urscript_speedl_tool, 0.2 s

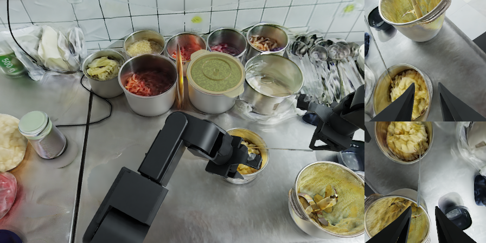R 329 588 339, -18 98 9, 53 1 85, 37. L 154 653 291, 64 76 -11, -44 25 -86, 37. Camera 790, 0 83 56, 100 0 0

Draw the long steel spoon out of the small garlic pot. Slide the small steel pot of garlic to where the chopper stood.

speedl(in_tool([0.031, -0.010, 0.012, 0.02, -0.12, 0.02]), a=5) # right
rq_move(158) # right
speedl(in_tool([-0.001, -0.015, -0.010, -0.23, 0.02, -0.28]), a=5) # left
rq_move(159) # left
